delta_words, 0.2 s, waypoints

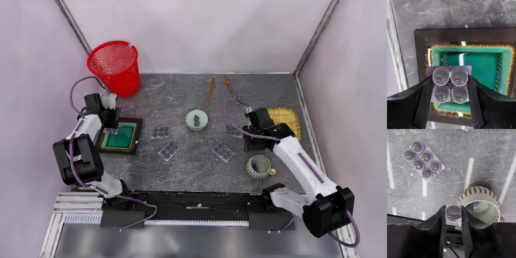R 201 817 370, -13 91 40, 99 8 13, 22. L -430 872 534, -9 82 57, 98 16 -8, 50. Camera 956, -3 87 49, 100 4 0

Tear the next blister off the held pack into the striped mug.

R right 53 down 32 near 42 tipnear 2 ccw 3 tipright 5 close 4 L left 14 down 37 away 6 tipaway 1 cw 1 tipleft 4 close 7
